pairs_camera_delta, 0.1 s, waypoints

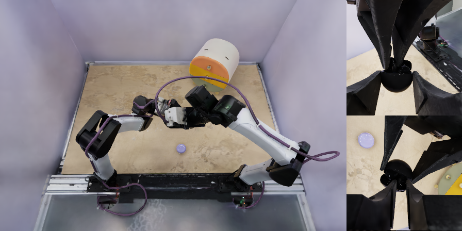R 71 19 790, -46 17 87, -10 -99 13, 15. L 57 24 810, 91 31 -28, -38 90 -22, 49. Camera 951, 1 -49 -87

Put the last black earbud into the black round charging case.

R: position x=-1 y=-2 z=+7 rotation rx=-0.2 ry=+0.7 rz=-0.1 grip=-5 | L: position x=+0 y=+0 z=+0 rotation rx=+0.3 ry=+0.2 rz=+0.0 grip=-44
